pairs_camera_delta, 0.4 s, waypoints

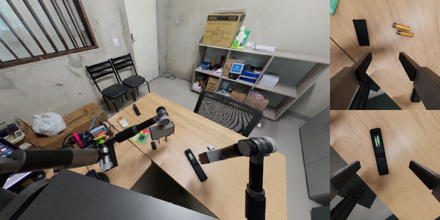R 233 263 587, -7 50 86, 98 -14 16, 82. L -18 219 763, 1 73 68, 94 -25 25, 46. Base. Head 14 43. Camera 767, 0 -73 -68

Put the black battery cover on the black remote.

R: position x=+0 y=+0 z=+0 rotation rx=-0.7 ry=+0.4 rz=-0.3 | L: position x=-67 y=+0 z=+34 rotation rx=-0.1 ry=+0.2 rz=-0.1 grip=+1 | base forward=+0 left=+0 turn_left=+0.0 | head pan=-0.2 tilt=-0.2
